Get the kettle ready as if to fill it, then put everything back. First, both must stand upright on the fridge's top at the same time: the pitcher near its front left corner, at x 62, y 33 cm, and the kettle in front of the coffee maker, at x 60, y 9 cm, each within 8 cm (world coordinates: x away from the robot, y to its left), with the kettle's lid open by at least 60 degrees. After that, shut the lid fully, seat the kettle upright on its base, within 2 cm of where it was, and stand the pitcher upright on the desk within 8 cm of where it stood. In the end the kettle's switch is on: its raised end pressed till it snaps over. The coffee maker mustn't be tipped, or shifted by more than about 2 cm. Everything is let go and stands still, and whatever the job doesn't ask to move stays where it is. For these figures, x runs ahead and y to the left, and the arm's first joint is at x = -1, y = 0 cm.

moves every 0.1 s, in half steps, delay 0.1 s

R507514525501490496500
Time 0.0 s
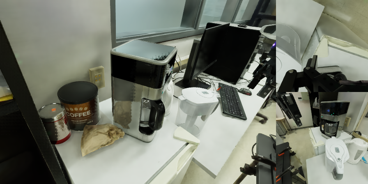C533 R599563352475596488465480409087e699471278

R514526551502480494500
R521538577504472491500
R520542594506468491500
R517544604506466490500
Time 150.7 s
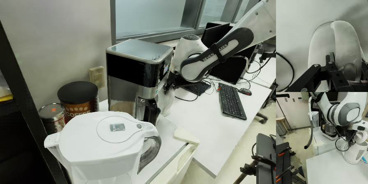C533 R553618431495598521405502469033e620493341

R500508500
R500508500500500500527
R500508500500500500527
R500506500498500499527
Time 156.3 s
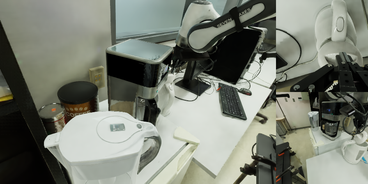C533 R553586437493596526404501470000e627481333

R464526569490490498500
R464532569489490500500
R463540565489490500500
R464546563489490500500
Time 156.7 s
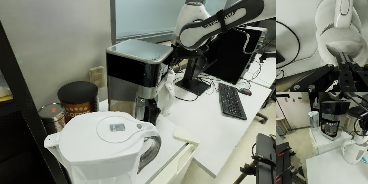C533 R550589447494597525405502468000e624489340

R467554556489490500500
R469558550491490501500
R473544535490492503500
R478542523490492503500
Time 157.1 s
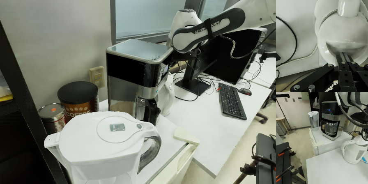C533 R547596455494597523406503465000e620499347

R481536516490494503500
R485532511490494503500
R486526507490494503500
R488524504490494503500
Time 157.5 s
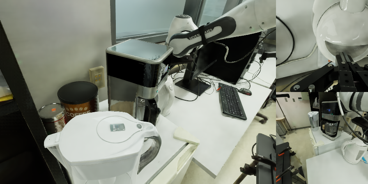C533 R546602458494597523407503464000e618505350

R490520503492496503500
R492518499492496503500
R492518499492496503500
R490520498492496503500
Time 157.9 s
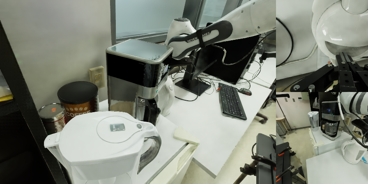C533 R546605459495597523407503464000e618508351

R490518498492496503500
R490514498492496503500
R493514497492496503500
R493514495492496503500
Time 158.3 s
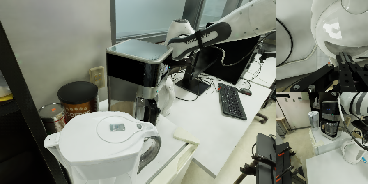C533 R545606459495597523407503464000e617509352

R493514495492496503500
R493514495492496503500
R493512495492496503500
R496512494492496503500
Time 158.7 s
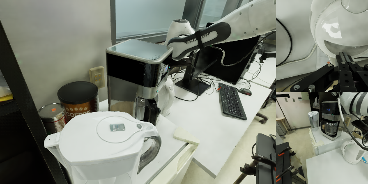C533 R545606459494597522407503463000e617509352

R497512492493498501500
R497512492493498501500
R497512492493498501500
R497512492
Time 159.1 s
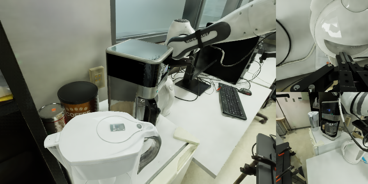C533 R545606460493597521407501463000e618510352

R497512492
R499512493
R499512493
R499512491
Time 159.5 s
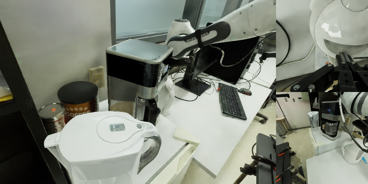C533 R545606460492598520407501462000e618510353

R500490489
R501470487
R506452468498502499500
R512434453
R523434425498506499500
R535442402498510499500
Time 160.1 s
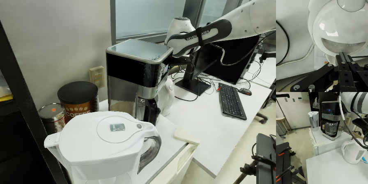C533 R544603458492598520408500462000e618508351

R538458410498510499500
R545466404501512498500
R551472400503512499500
R547476415503512499500
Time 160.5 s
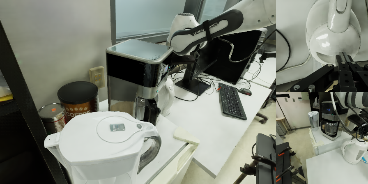C533 R545600447493598518407500465000e620498346

R545490421504510500500
R544502427504510500500
R539514445506508500500
R533520460507508499500
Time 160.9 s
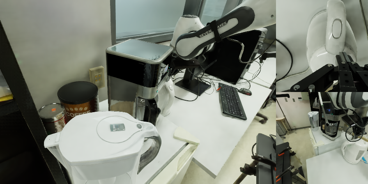C533 R549602437493598517405499468000e621491341

R527512474507506499500
R521504485507504499500
R500500500500500500500
hold
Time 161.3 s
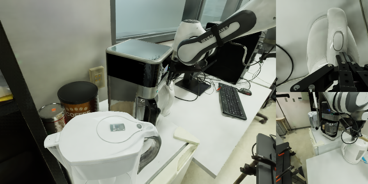C533 R550605435494598517405499469000e621490340

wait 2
R503492499502498501500
R506484496502496501500
R510484491504492500500
R515482489506490500500
R519482486510488502500
R519482486508490501500
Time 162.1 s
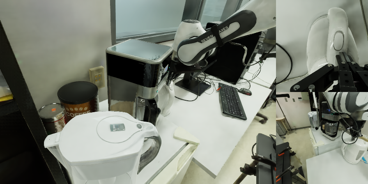C533 R550605435493598518406500465000e622490340

R521482485506494500500
R519482484506496500500
R518482488506496500500
R518482488504496500500
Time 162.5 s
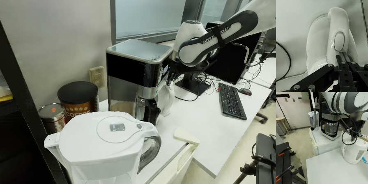C533 R550605435492598519407500463000e622489339

R518482488
R516484487
R513488490
R509496493
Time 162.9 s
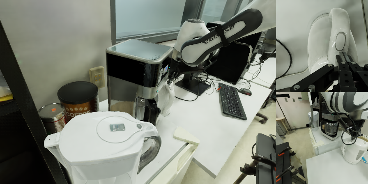C533 R551603434492598520408500462000e623487338

R506502496
R502504501
R499504504
R498502506
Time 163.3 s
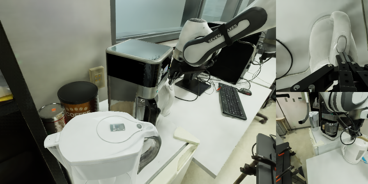C533 R552602432492598520408500462000e624486337

R498502506
R498502506
R496502505
R496502505
R496502505
R496502505
R496502505
R496502505
R496502505
R496502505
R497504503
R497504501
hold
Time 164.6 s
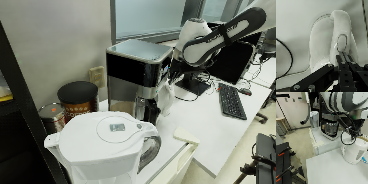C533 R552602433492598520408501462000e624486337

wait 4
R501504498
R501508498
R501514498
R500516500
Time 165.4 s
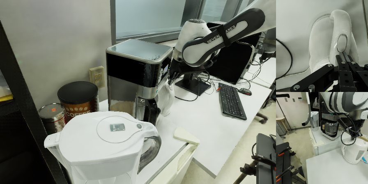C533 R552603433492598520408501462000e624487338

R499518502
R497518503
R497520501
R497524501
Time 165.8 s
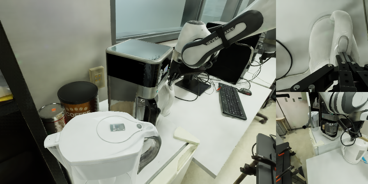C533 R552605433492598520408501462000e623487338

R497520501
R498520499
R498520499
R498520499
R498504499
R499488497
R500466496
R500442494
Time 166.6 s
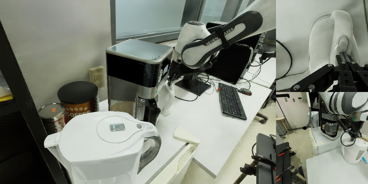C533 R552605434492598520408501462000e623487338

R504448491
R509460484
R511476483
R514488482
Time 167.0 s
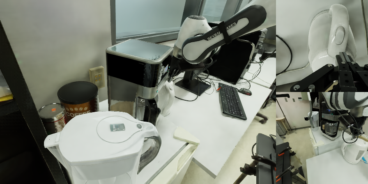C533 R550599435491597522408500462000e624486337

R514492482
R514492482
R511492483
R508492486
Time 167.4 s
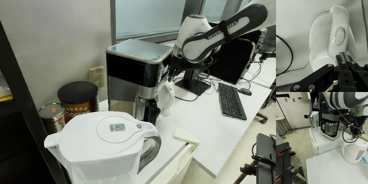C533 R551599434492597521408501462000e624485337

R506494490
R505498493
R503500497
hold
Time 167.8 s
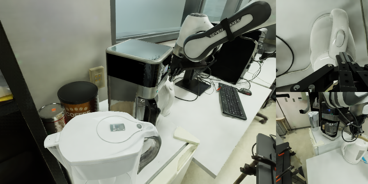C533 R552597433493598520408501462000e625484336

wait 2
R497502501
R497502501
R497502503
R497500503
R497500503
hold
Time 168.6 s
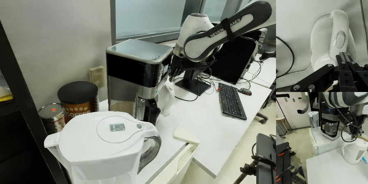C533 R553598432492598520408501462000e625484335

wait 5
R499476502502498501540
R501450503502494501540
R516424487504486501540
R533406472504480501540
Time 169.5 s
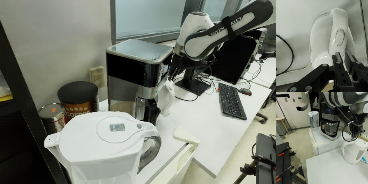C533 R552595433491597521408501460017e626483334

R558418448504476500540
R577436427504476500540
R587454416504474500531
R581468410506474500521
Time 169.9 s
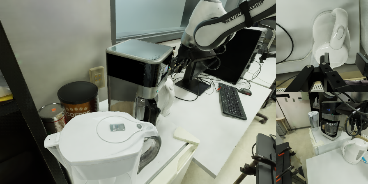C533 R558582428488597523415502448060e634474327

R575474403507472503512
R570478401507472503500
R553482420506480502500
R544480416506480502500
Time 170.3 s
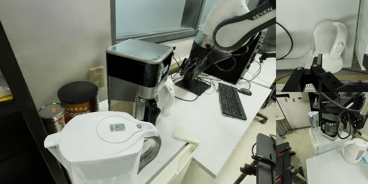C533 R566580418485596524421503439072e643468319

R535478413505478504500
R532476403507474505500
R527478422505480504500
R522478418505480504500
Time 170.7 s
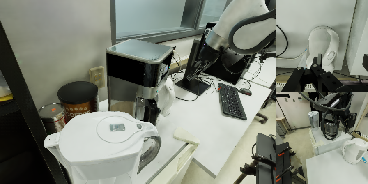C533 R570578406481595523428503430072e650464310

R515476413505478504500
R509476402505476504500
R507480419505482504500
R499478418505480504500
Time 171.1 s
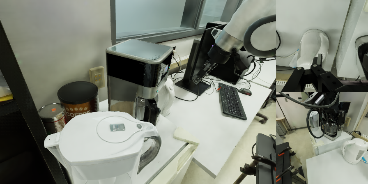C533 R572575393478595522437503422072e657462302

R493478415505478504500
R486478406505474504500
R489480425503480503500
R483480424503480503500
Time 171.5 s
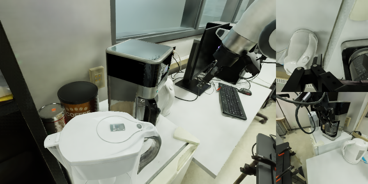C533 R570573383475595520445503417072e662461296

R479480423503478503500
R471480415503474503500
R478482431503480503500
R474482429501478503500
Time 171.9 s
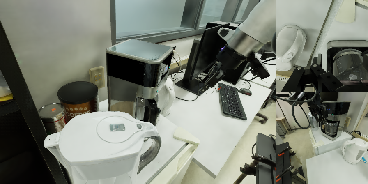C533 R565571372471594518455503411072e666461293

R469482427501476503500
R461482420501474503500
R470486434502480501500
R468486435502480501500
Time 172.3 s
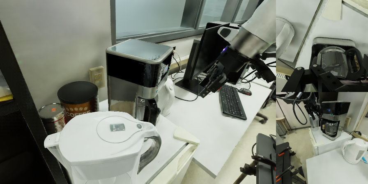C533 R559569361467593514465502406072e669461291

R462486433500478500500
R454484426500474500500
R464486440500478500500
R457484442500478500500
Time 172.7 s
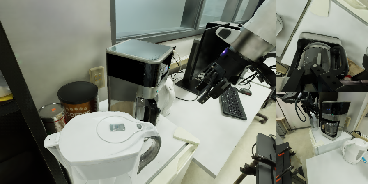C533 R554568351465593511476502403072e669461291

R450482441500476500500
R438480434500474500500
R448484447498480499500
R441488448498478499500
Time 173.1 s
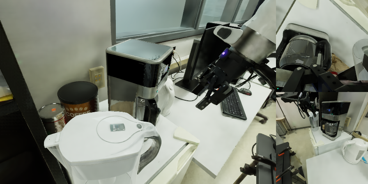C533 R547566342462592507487502401072e669461291

R435492448498476499500
R424494442498474499500
R436496455499480497500
R432498454499478497500
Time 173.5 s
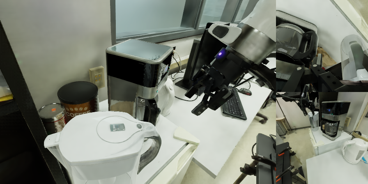C533 R539565333460592502499502400072e666461292

R426498453497476497500
R419496448496474499500
R429496457496478499500
R435498463498480499500
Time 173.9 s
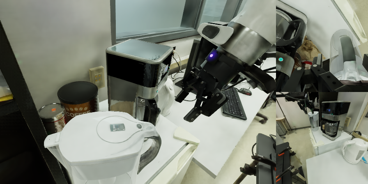C533 R530564325460591496511501401072e660461294

R441500470499484497500
R447500472499484497500
R452500474499486497500
R457500478499488497500
